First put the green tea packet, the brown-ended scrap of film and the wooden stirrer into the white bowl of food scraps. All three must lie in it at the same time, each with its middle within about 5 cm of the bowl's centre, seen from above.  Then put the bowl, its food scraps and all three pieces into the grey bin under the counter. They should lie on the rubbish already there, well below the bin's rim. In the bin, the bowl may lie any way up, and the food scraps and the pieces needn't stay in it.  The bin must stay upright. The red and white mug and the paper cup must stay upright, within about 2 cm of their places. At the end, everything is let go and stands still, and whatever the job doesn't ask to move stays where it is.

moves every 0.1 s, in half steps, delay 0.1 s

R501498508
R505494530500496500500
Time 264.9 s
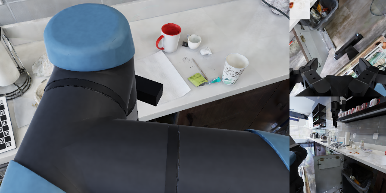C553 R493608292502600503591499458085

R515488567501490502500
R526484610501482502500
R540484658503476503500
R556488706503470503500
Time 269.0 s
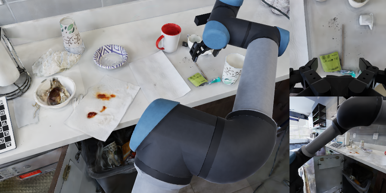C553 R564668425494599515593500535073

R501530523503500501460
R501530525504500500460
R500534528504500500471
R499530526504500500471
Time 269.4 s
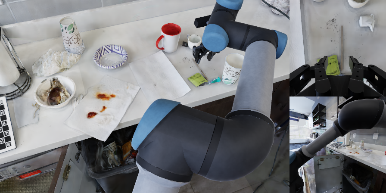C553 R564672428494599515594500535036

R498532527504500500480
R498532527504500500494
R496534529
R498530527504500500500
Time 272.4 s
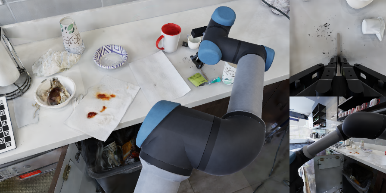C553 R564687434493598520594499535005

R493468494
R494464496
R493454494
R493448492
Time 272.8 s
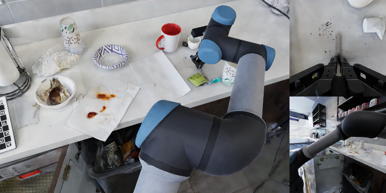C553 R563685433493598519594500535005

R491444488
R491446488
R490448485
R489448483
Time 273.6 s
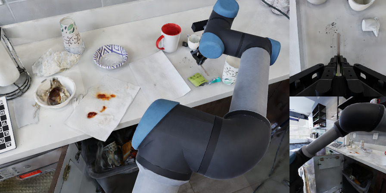C553 R562676430493598519594500535005

R494480496
R496484500
R496486500
R496488501
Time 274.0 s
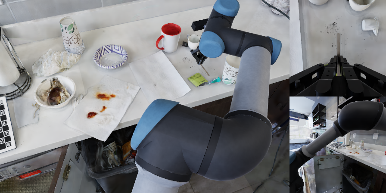C553 R562675429493598519594500535005

R496490501
R498494501
hold
hold
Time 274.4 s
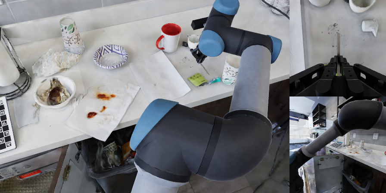C553 R561674429493598520594500535005

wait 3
R476502505
R409498514504500499495
R307494522507500497495
R188486520514502497495
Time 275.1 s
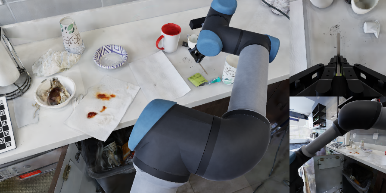C553 R555674430493598520594499535005

R223486516512502498495
R288490507510502498495
R227486488513502499495
R288488486510502498495
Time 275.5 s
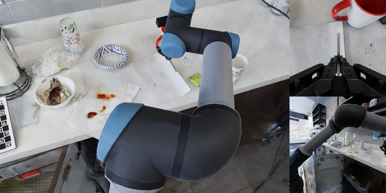C553 R523672432495597525594497534005

R181482459515502501495
R242484461513500501495
R156480421519502505495
R233484432515500505495
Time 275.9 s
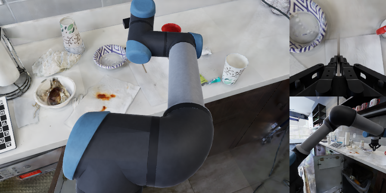C553 R490670429495595530594495533005

R302488444512500504495
R247484407514500508495
R306488425511502506495
R234482380515502511495
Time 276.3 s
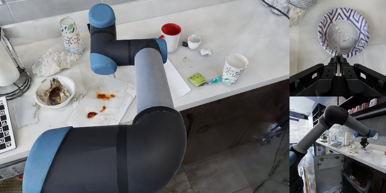C553 R460668420492593536594495533005

R292484401512502508495
R262482367515500511495
R323486397510500509495
R320486385511500511495
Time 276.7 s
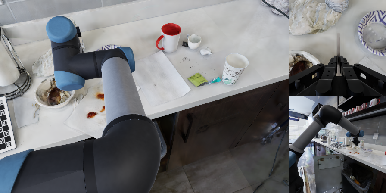C553 R433666407489591541595497532005

R354488400508500510495
R394492425507500508495
R433494449504500505495
R463498471
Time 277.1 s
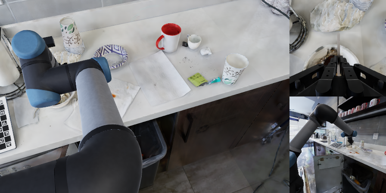C553 R417665396486589544595500532005

R483498485
R493500494
R497500497
hold
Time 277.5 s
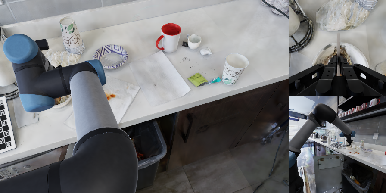C553 R414665394485589544595500532005

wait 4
R499512503
R497524503
R493534505
R493540505
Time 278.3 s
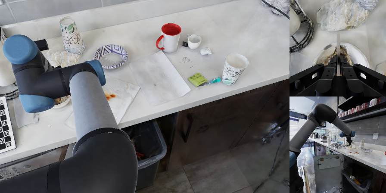C553 R414665394485588544595500532005

R493546505
R495550504
R497556503
R496552501
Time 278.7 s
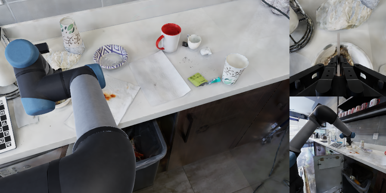C553 R413670395485588545595500532005

R498550501
R498546501
R500536500
R500528500
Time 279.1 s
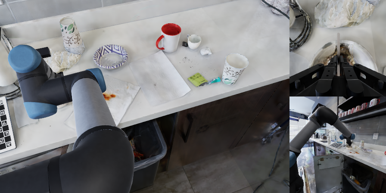C553 R413674395485588545595500532005

R499522498500500500519
R499516498500500500519
R499514498500500500519
R500512500500500500519
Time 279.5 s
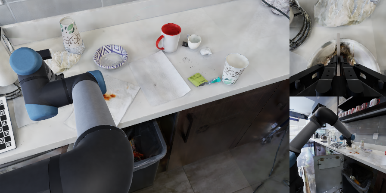C553 R413676395485588545595500532013

R499496498498500501511
R501480497
R500466496
R501462497
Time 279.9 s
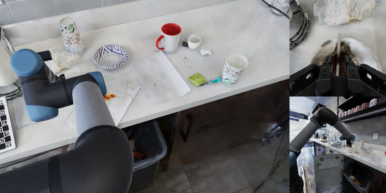C553 R413676395485588544595500532024

R501452497500500500507
R501446497502500499507
R501440497502500499507
R501444497502500499507
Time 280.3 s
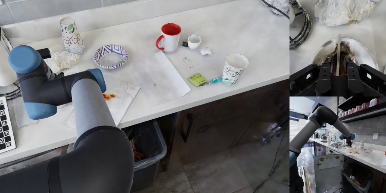C553 R413673394485589544595500532029

R501440497
R501440497
R503436497
R501446497
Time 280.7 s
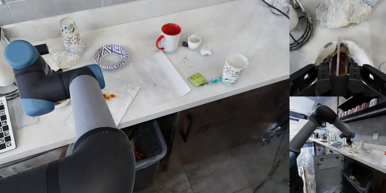C553 R414668394486589544595500532031

R501456497
R500466500
R500474500
R500476500
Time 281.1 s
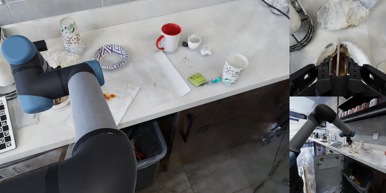C553 R414665393486589544595500532031

R500478500
R500482500
R500486500
R500492500
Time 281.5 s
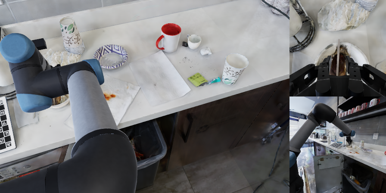C553 R414663393485589544595500532031

hold
hold
R500504500
R500504500
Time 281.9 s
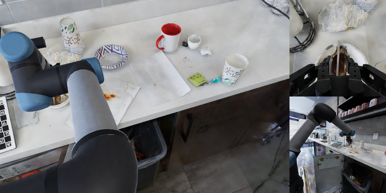C553 R414662393485588545595500532031

R500504500
R500504500
R500504500
R500504500
R500504500
R500504500
R497506497503502501500
R486514491508504499500
R472522477516508498500
R455530457525512499500
R441534437534518500500
R434534414544522502500
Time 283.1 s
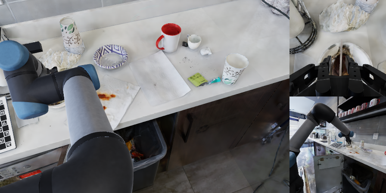C553 R410664390488585552596497529031

R433528395550524506500
R440518379552526512500
R451508369551526515500
R464500370548524518500
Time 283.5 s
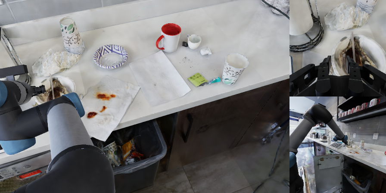C553 R402668378492572569598494518031

R475494381541520518500
R485490407532516516500
R492490436521510511500
R498490462511506506500
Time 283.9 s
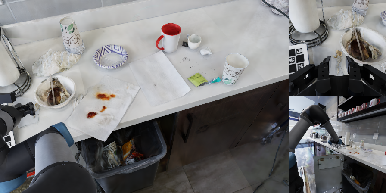C553 R399668365493560580600499509031

R501492480506504504500
R500492489
R500494496
R501494497
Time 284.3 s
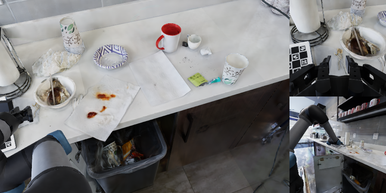C553 R399668362494558581600500508031

R499494498
R500496500
hold
hold
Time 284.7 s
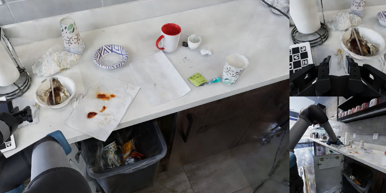C553 R399667362494558582600500507031

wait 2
R501510508
R501520514
R500530522
R502530521
R501534523
R501538525500502500500
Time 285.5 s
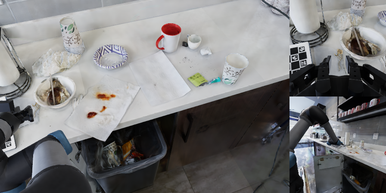C553 R399670364494557582600500508031

R503542529
R501538525
R502540527
R502540527499502498500
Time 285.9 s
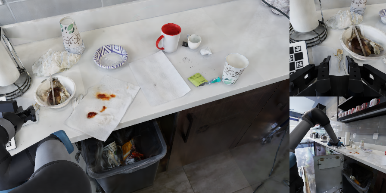C553 R399673367494557582600500507031

R503544529
R502538527
R503540529499502498500
R503540529
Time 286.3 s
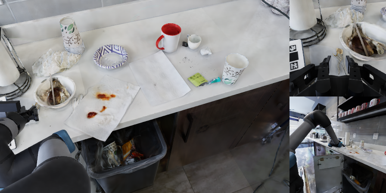C553 R399677370495557582600500506031

R503544531500504500500
R502538527
R503540529
R502540532
